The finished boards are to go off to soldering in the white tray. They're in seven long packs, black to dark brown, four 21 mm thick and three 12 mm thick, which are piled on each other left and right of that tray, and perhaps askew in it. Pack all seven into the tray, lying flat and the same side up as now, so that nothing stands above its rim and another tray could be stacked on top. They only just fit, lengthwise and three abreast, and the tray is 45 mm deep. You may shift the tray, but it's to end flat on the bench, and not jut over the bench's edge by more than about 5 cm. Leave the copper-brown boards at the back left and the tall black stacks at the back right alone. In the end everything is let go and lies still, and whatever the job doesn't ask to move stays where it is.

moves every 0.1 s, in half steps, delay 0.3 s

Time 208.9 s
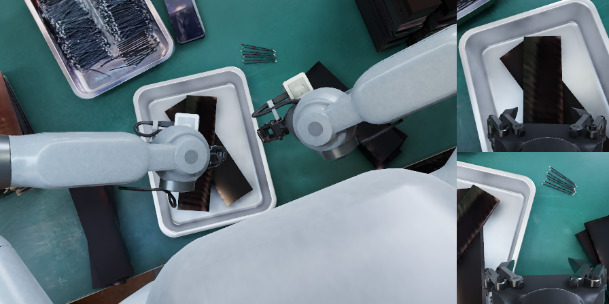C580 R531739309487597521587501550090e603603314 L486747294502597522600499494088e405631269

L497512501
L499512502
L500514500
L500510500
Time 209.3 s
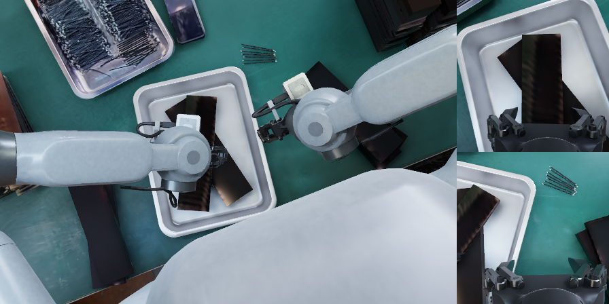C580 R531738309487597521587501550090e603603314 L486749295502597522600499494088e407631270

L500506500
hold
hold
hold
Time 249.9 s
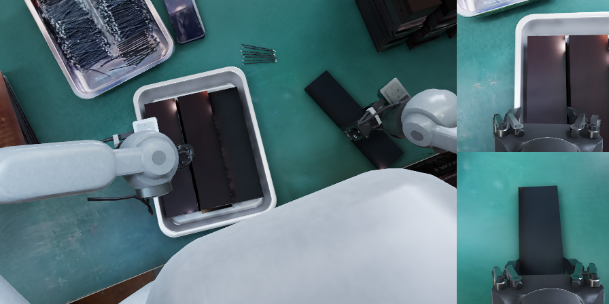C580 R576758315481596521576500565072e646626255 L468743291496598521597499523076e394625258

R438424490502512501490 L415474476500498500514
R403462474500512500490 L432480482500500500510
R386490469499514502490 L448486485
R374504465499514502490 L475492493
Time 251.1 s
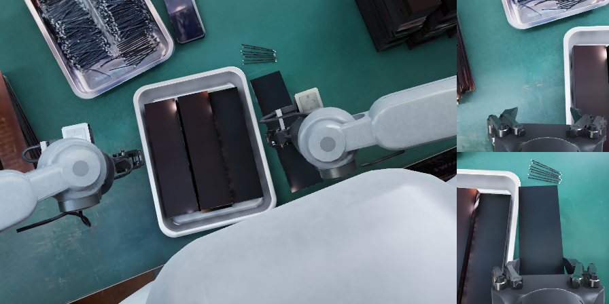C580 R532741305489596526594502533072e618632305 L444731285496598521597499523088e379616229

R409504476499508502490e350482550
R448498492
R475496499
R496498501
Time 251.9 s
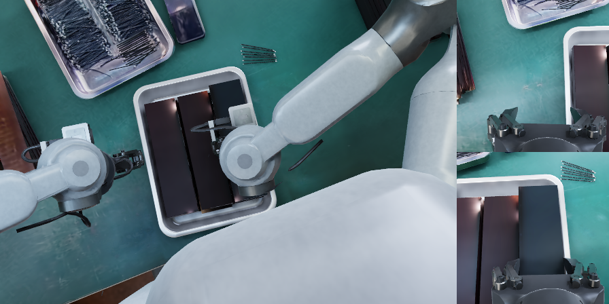C580 R507742300493596528597501523072e577630327 L444731285496598521597499523088e379616229

R498522499
R499528496e475496504
R502524494e473492505
R502514501
R500510500
R500510500
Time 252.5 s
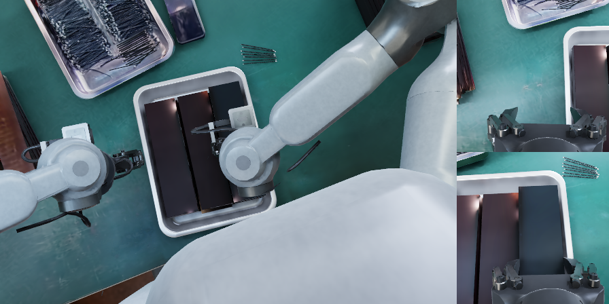C580 R507746300492596528597501523072e575631327 L444731285496598521597499523088e379616229

R499514497
R501514498
R501514496
R501510496e489498502
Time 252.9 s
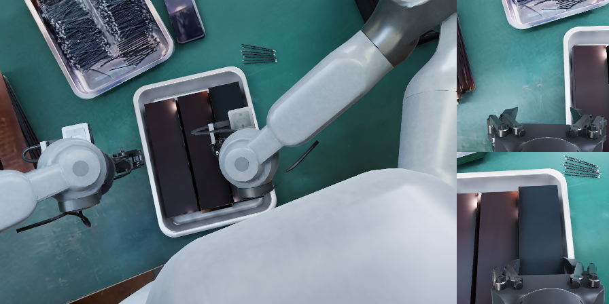C580 R507748300493596528597501523072e573631327 L444731285496598521597499523088e379616229

R501504496e489494502
hold
hold
hold
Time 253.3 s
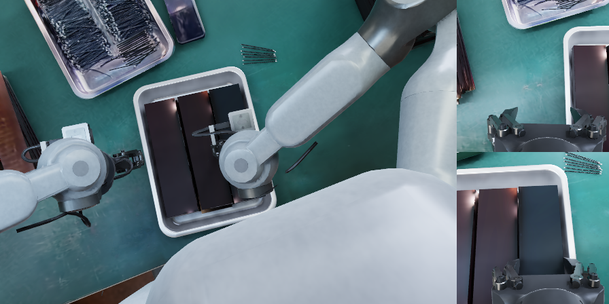C580 R507750300493596528597501523072e572631328 L444731285496598521597499523088e379616229

hold
R500500500500500500514
hold
R500482500
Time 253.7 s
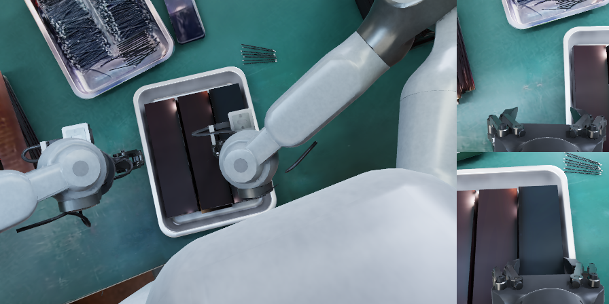C580 R507750300493596528597501523072e572631328 L444731285496598521597499523088e379616229

R501464498500500500494
R516438504500500500491
R531422509500500500493
R556432520
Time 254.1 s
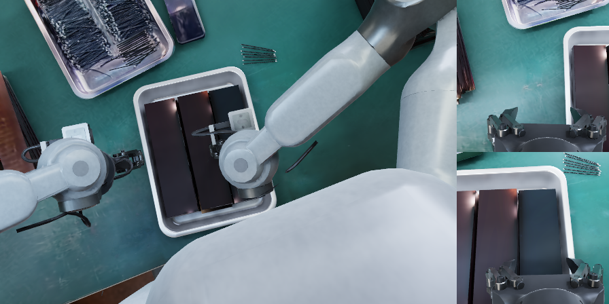C580 R507748300493596528597500523083e573629327 L444731285496598521597499523088e379616229

R575448527
R575468523502504501514
R560478517502504501514
R533490508500502500510
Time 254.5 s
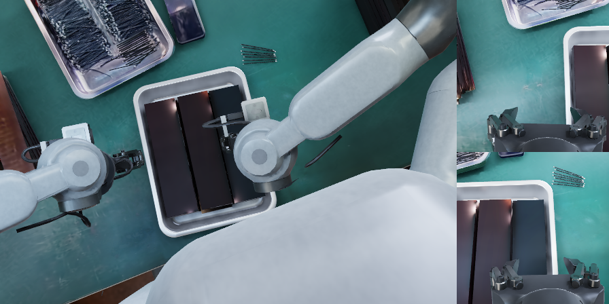C580 R515735302493596528597500524076e584620325 L444731285496598521597499523088e379616229

R514496503
hold
hold
hold
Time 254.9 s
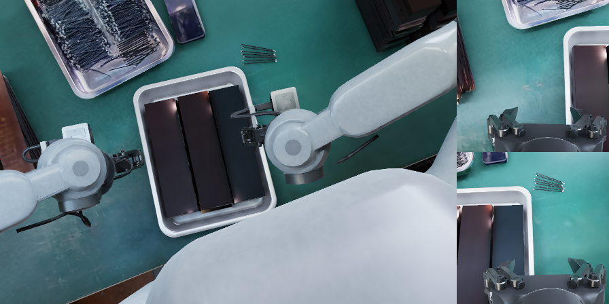C580 R524732304493596529597500523089e599616319 L444731285496598521597499523088e379616229

hold
hold
hold
hold
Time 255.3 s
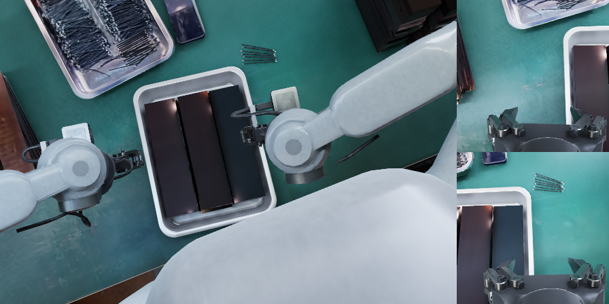C580 R524732304493596529597500523089e599616319 L444731285496598521597499523088e379616229

hold
hold
hold
hold
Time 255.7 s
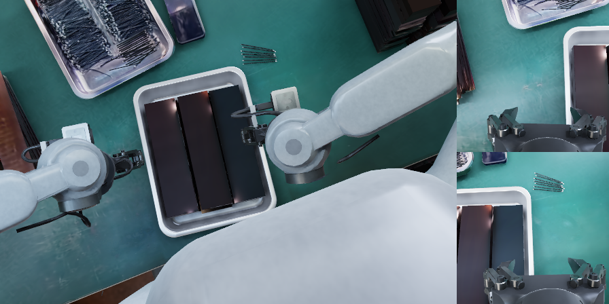C580 R524732304493596528597500523089e600616319 L444731285496598521597499523088e379616229

hold
hold
hold
hold
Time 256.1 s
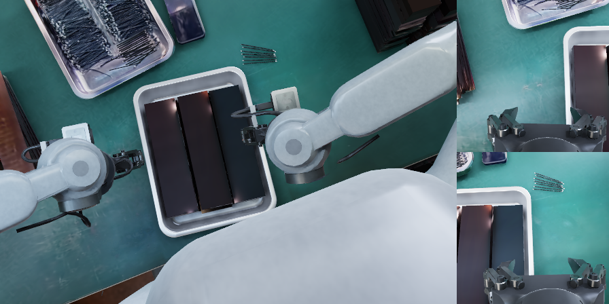C580 R524732304493596528597500523089e600616319 L444731285496598521597499523088e379616229

done
